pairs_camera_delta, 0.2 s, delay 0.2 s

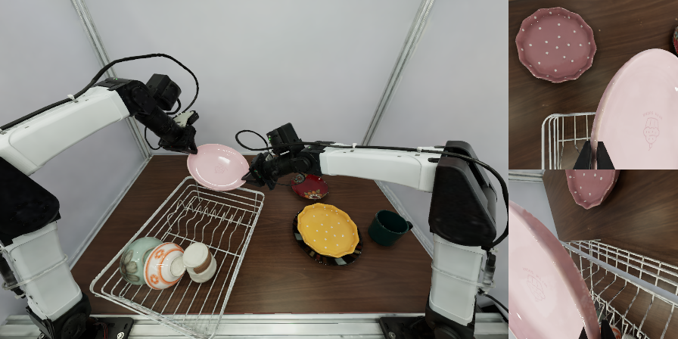R -28 30 600, -75 29 59, 56 75 35, 6. L -195 -60 597, 32 41 85, 93 5 -38, 4. Camera 582, 0 -77 -63

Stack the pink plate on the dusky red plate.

R: position x=-2 y=-4 z=-3 rotation rx=+0.7 ry=-0.7 rz=+0.4 grip=+27 | L: position x=+0 y=+0 z=+1 rotation rx=-0.2 ry=+0.2 rz=-0.2 grip=-4
